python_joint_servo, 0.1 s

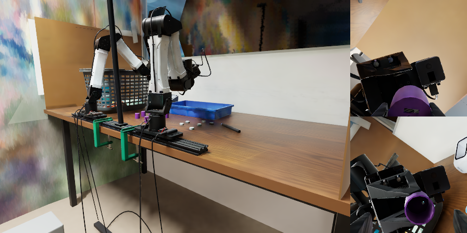R joints 10 89 21 77 -42 63, 333 -74 232, 60 79 11, 50 -27 -82, 56. L joints -16 103 57 27 72 -110, 354 -15 223, 2 -99 -11, 62 -8 78, 26. Camera -519 -792 242, 74 64 -20, 66 -75 0
right.servo_j([0.178, 1.560, 0.366, 1.343, -0.731, 1.096])
right.gripper.move(0.056)
left.servo_j([-0.278, 1.806, 1.003, 0.468, 1.254, -1.923])
left.gripper.move(0.026)

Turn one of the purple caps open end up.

right.servo_j([0.185, 1.558, 0.357, 1.343, -0.711, 1.088])
right.gripper.move(0.055)
left.servo_j([-0.276, 1.801, 0.999, 0.476, 1.256, -1.920])
left.gripper.move(0.021)
